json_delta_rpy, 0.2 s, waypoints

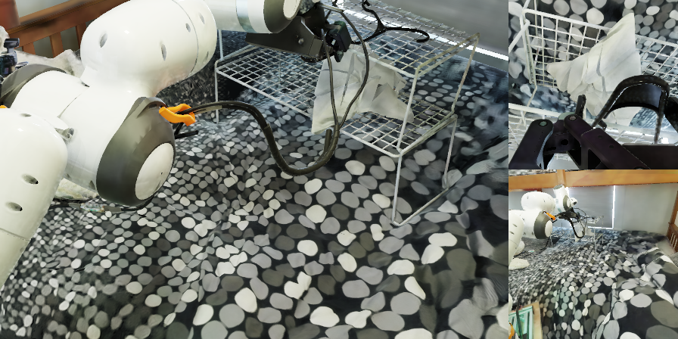R 756 -510 368, 43 -36 -83, 57 82 -6, 79. Camera -371 -356 898, 81 -2 -58, -2 -100 0

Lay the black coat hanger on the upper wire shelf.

{"arm": {"position": {"x": -48.4, "y": 25.1, "z": 5.8}, "rotation": {"roll": 0.2, "pitch": 0.3, "yaw": -0.5}, "grip": 0.97}}
